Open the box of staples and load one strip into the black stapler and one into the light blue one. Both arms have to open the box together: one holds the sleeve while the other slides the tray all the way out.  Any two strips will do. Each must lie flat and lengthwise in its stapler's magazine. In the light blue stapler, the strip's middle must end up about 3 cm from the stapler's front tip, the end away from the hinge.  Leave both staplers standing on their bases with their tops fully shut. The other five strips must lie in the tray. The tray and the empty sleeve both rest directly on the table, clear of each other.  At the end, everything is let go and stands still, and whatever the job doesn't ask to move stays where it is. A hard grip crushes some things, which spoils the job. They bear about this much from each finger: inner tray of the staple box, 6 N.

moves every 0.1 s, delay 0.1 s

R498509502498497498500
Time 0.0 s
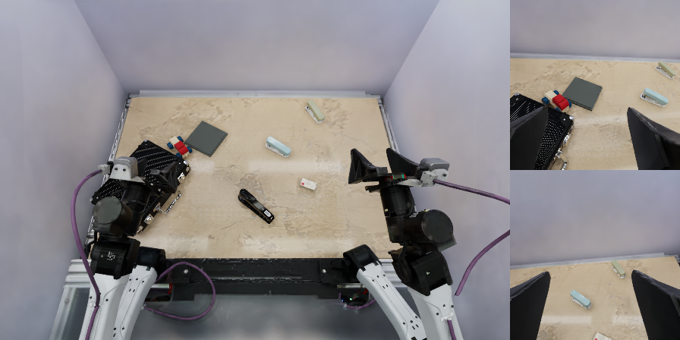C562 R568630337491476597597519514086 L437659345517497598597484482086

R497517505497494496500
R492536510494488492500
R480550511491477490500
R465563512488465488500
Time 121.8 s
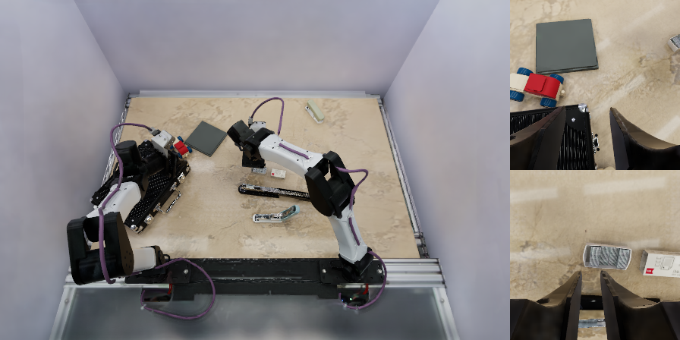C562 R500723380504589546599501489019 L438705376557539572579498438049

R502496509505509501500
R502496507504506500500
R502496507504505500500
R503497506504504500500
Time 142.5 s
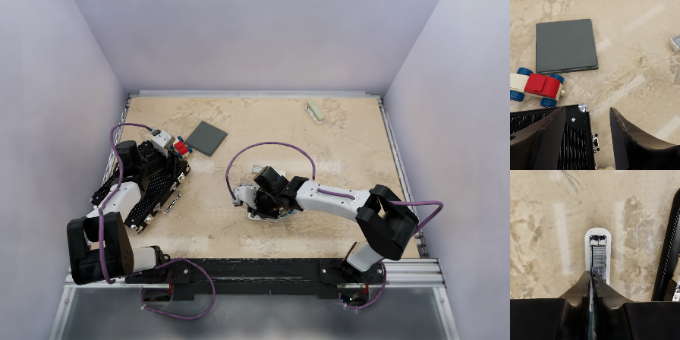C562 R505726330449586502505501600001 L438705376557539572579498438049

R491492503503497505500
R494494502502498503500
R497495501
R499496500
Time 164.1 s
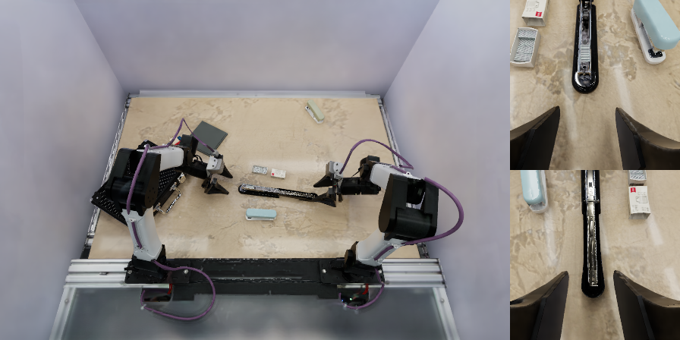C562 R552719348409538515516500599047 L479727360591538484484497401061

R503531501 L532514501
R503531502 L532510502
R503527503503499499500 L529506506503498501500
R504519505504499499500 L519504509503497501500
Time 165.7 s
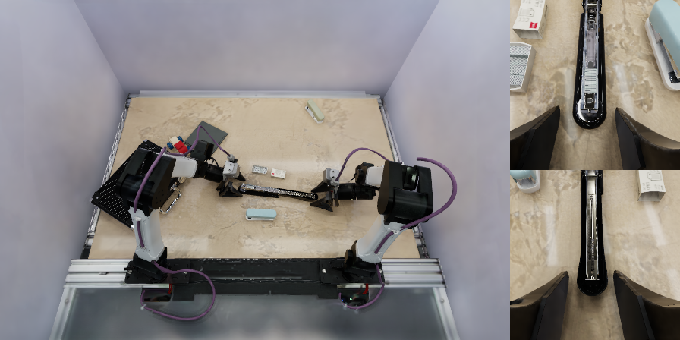C562 R552730348408538513514501599047 L491732360591539486486498401061

L500499498
hold
hold
L500499498
hold
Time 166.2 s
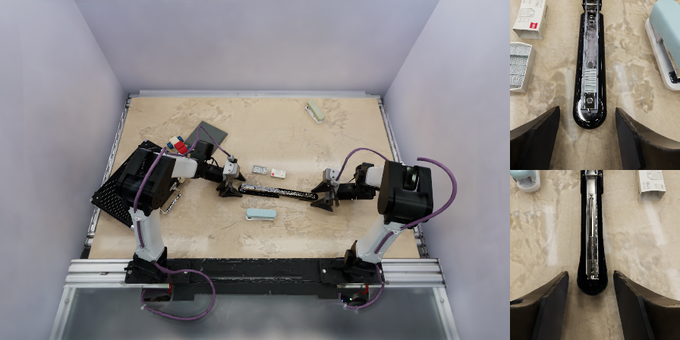C562 R552730348408538513514501599047 L491733360591539486486498401061

R500499500500500500476 L500499499499501500466
R500499500500500500476 L500499499499501500466
R500499500500500500483 L500499499499501500476
R500499501500500500494 L500499501500500500491
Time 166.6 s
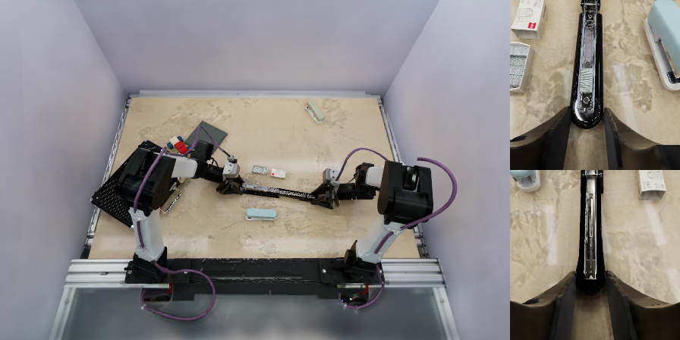C562 R552731348408538513514501599030 L491732359591539486485498401037

R500499500500500500494 L500498501500500500491
R500499500500500500494 L500498501500500500491
R500499500500500500504
hold
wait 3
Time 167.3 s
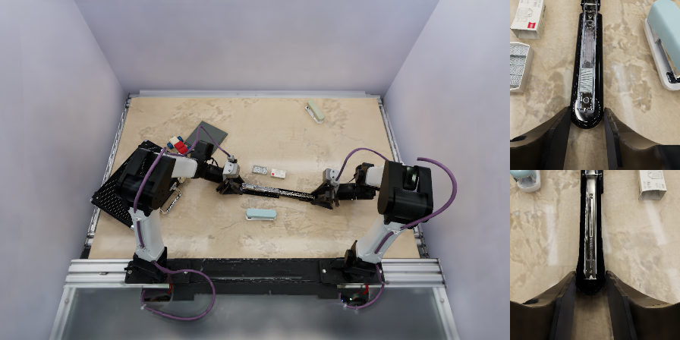C562 R552731348408538513515501599030 L491732359591539485485497401037

hold
L500499502
L500499502
L500499502
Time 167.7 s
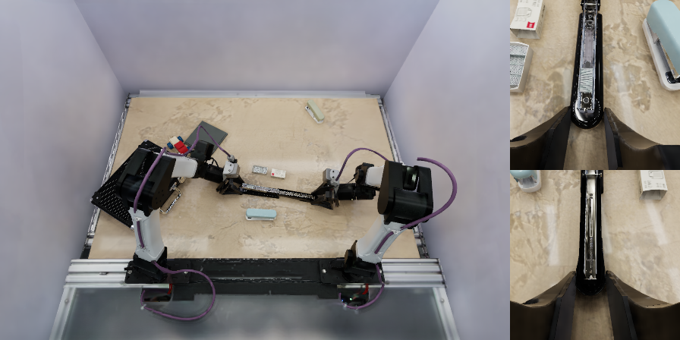C562 R552731348408538513515502599030 L491732359591539485485497401037

L500499502
L500499502
L500499502
L500499502
R500491502 L500499502
R500482502501502500500 L500499502
R498467502
R495455503
R484444504 L500501498
R475437507498501502500 L499503498
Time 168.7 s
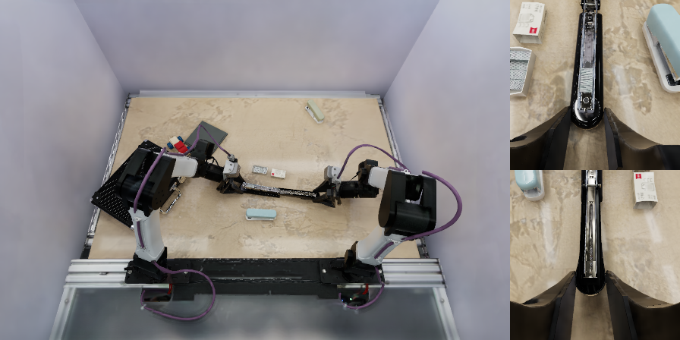C562 R552723348410540515516499599030 L492731359591538485484498401037

R462435510498501503500 L499503498
R451437511497501505500 L499503498
R442449512495502506500 L499502498
R436458514493503506500
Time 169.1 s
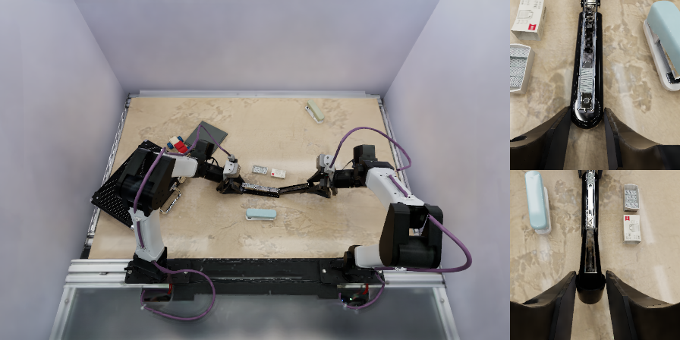C562 R542706350411542515514494599030 L491732359591539485485497401037

R431471516493503506500
R428482518493504505500
R429498519494505503500
R429511520494506502500
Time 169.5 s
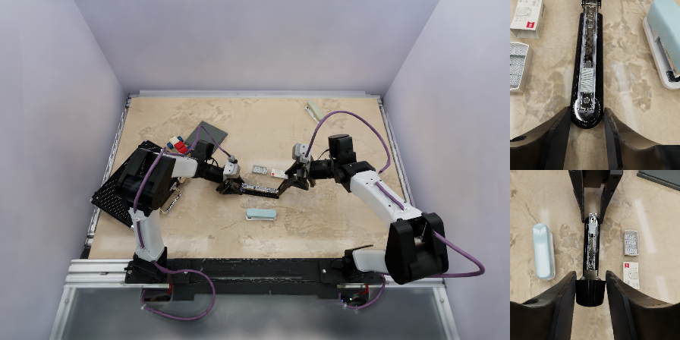C562 R522697352409540513512495599030 L491732359591540485485498401037

R434526520494506502500
R439537519495506501500
R450545517496506500500
R459550515497506500500
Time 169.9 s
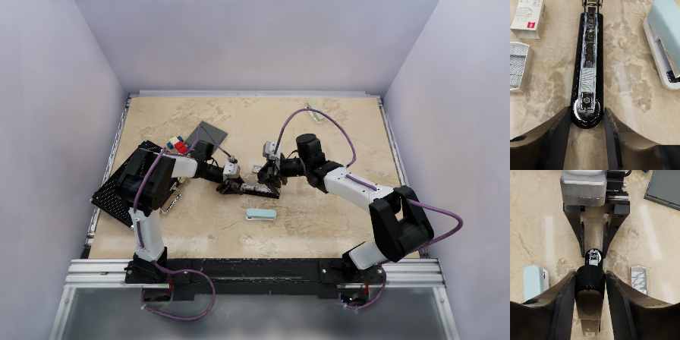C562 R502703356408538512512498599030 L491732359591539485485498401037

R473545512498506499500
R482538510499505499500
R490531507500505499500
R493529506500504500500
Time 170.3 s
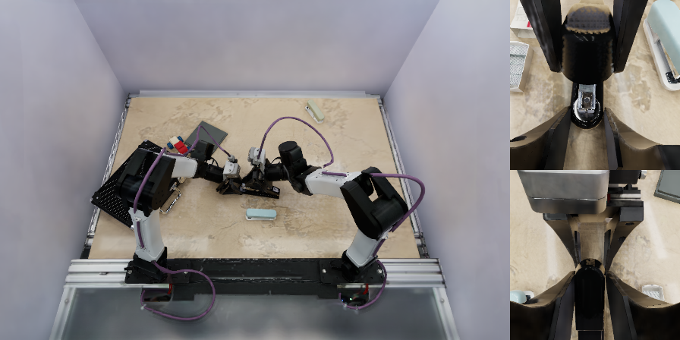C562 R493715358409539512514501599030 L491732359591539485486496401037

R494529506500504500500
R495529506500504500500
R498522505500504499500
R500515504500504500500
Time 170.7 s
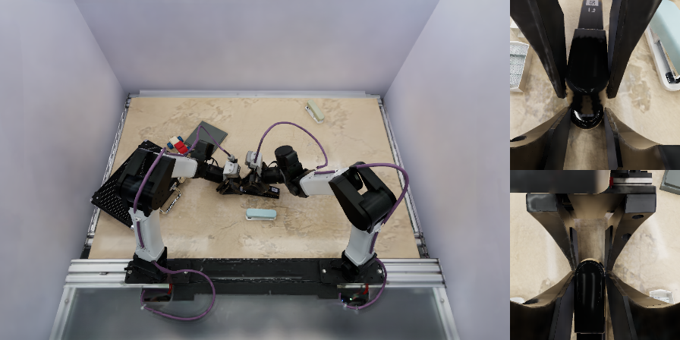C562 R491721358409539513514501599030 L491732359591539485486496401037

R501509504501503500500
R501508504501503500500
R500508503500503500518 L500500500501501500520
R500508503500503500518 L500500500500501500520
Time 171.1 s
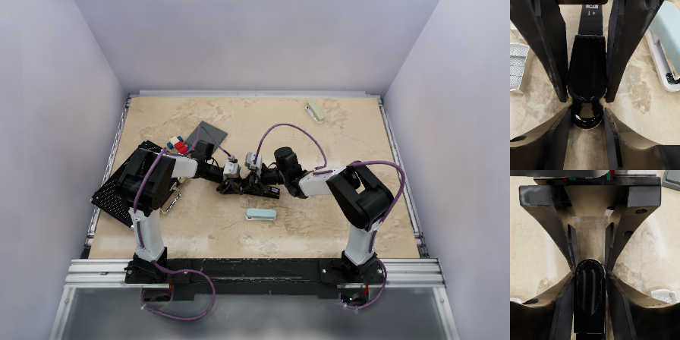C562 R491723358409539513515501599031 L491732359591539485485497401038

R499506503500502500515 L500501500500501500517
R498501504
R498497503
R498496502
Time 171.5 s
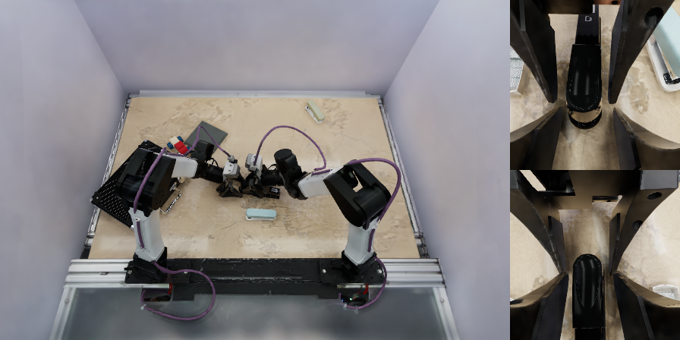C562 R492725359410540515517501599047 L491732358591538484484497401056

R498497501 L500501502
R499498501 L500501502
R499498501 L500501502
hold
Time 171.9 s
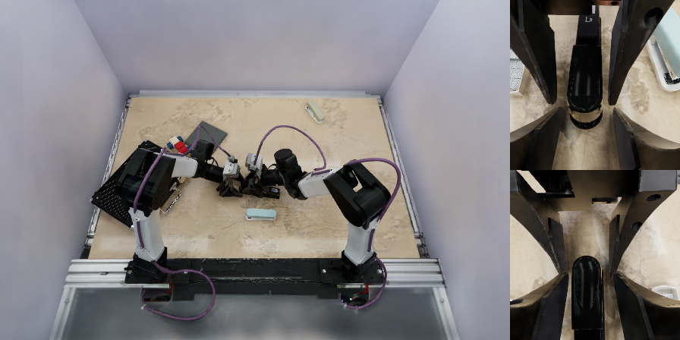C562 R491725359409540515517501598047 L491732359591538484484497401056

R499498500 L500502500
R499498500 L500503499
L499503499
L499503500
L499503500
L500502499
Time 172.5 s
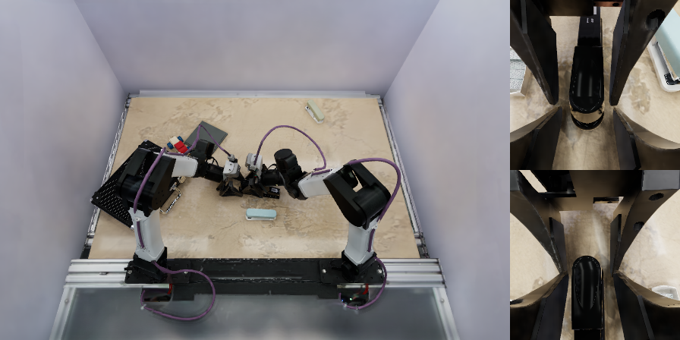C562 R491725359409540516517501598047 L492732359591538484484497401056

hold
hold
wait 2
R509494497 L491493501
R517487496 L482487503
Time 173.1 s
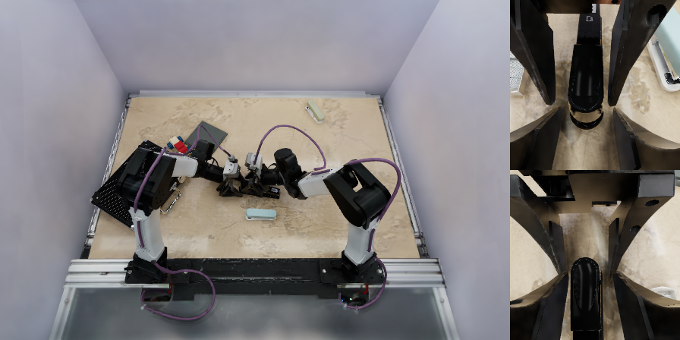C562 R491725359409539515517501599047 L491732359591538484484497401056

R532474493 L468474505
R544463490 L457461508
R543467486 L460458504
R536477484 L467459497502502498500
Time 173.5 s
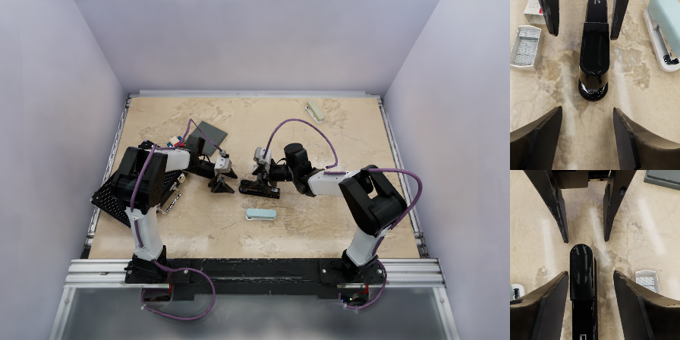C562 R500715361409537518519501598047 L482728363591540486487496401056

R522497482498497497500 L483472488500503498500
R512511481496496496500 L493481486499503498500
R507515483496497497500 L500485489500503498500
R505512487498497498500 L501485494501502497500
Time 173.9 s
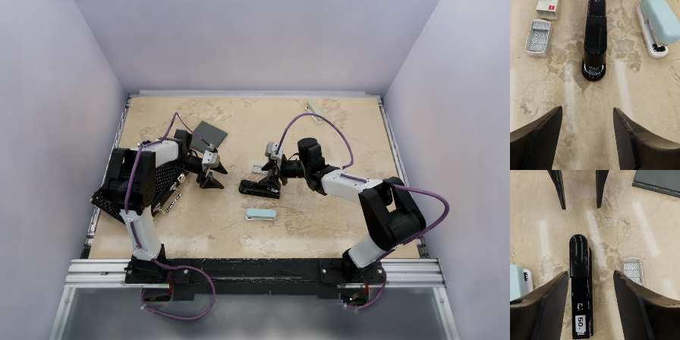C562 R506709360409537518519500598047 L475723363590540486486496401056

R504510489499498498500 L502485497502501497500
R504509490 L502485499502501497500
R503507492 L502487500502501498500
R502502495 L502490501
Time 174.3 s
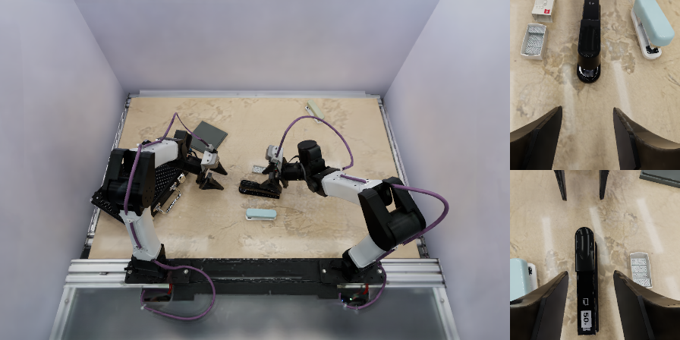C562 R507712358409539516518501598047 L475721362591539485485497401056

R500498498 L501496500
R499497500
R499498500
hold
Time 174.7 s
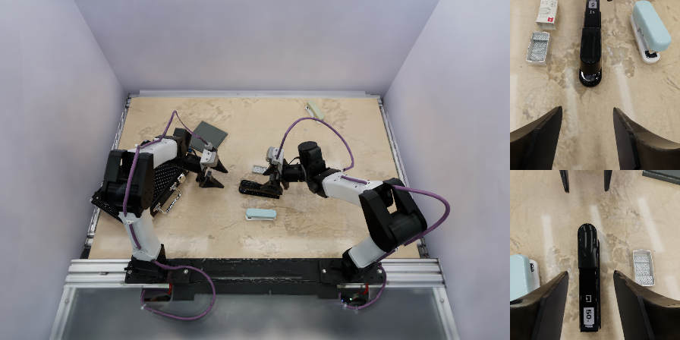C562 R507712357409539516518501598047 L475719362591538485485498401056

hold
hold
hold
hold
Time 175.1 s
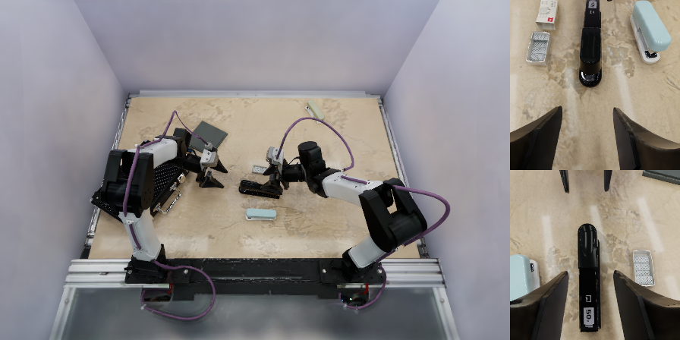C562 R507712357409539516518501598047 L475719362591538485485498401056

hold
hold
hold
hold
